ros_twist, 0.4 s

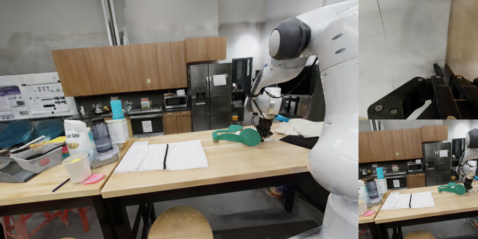R 520 -295 18, 14 -1 -99, -97 21 -14, 9. Camera -107 413 411, 94 -24 -25, -27 -96 -9

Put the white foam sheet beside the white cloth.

twist: {linear: {x: 0.008, y: -0.002, z: 0.067}, angular: {x: 0.00, y: -0.01, z: 0.00}}
gripper: {position: 0.000}
